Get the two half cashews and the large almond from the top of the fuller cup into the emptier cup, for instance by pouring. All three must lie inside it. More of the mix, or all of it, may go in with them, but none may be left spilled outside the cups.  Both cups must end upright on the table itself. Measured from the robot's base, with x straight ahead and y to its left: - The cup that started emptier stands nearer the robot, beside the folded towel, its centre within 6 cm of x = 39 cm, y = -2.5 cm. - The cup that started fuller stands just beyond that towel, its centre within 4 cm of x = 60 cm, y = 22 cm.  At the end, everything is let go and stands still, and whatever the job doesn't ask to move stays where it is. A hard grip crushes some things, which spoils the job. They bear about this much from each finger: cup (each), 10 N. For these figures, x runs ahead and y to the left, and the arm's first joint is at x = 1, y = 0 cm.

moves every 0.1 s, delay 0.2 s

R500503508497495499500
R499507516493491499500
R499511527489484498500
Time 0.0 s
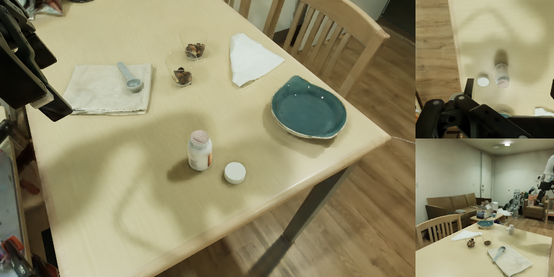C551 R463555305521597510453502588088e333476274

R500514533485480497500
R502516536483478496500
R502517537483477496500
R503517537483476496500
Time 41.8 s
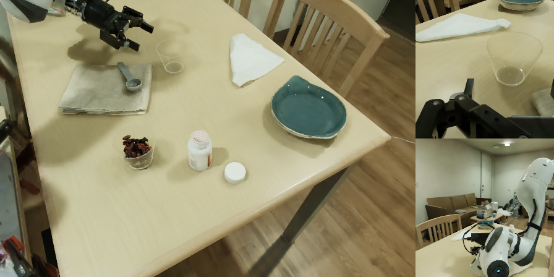C551 R463612423589536474471503404088e401500359

R498494492
R499496497
R499498500
hold
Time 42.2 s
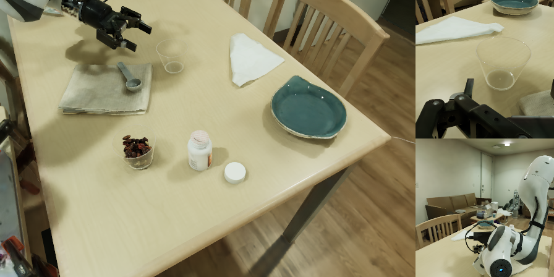C551 R462610419589535472470500405088e400498358

R500501502
R500502502
R500502501
R500502501
R500502501
R500502501
R500502501
R501502501
R501502501
R501502501
R500502501
R500502501
R500502502
R500501502
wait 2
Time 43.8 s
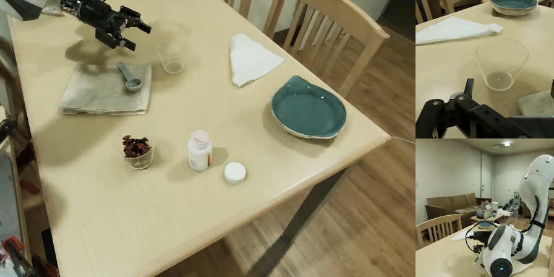C551 R462610419589536472470500405088e400497357

hold
hold
hold
hold
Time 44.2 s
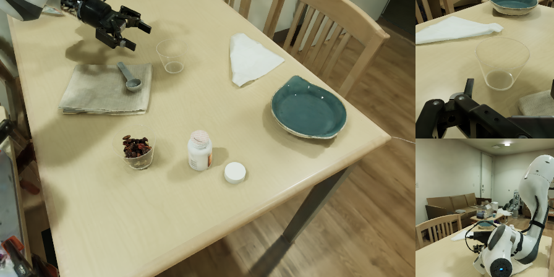C551 R462610419589536472470500405088e400497357

done
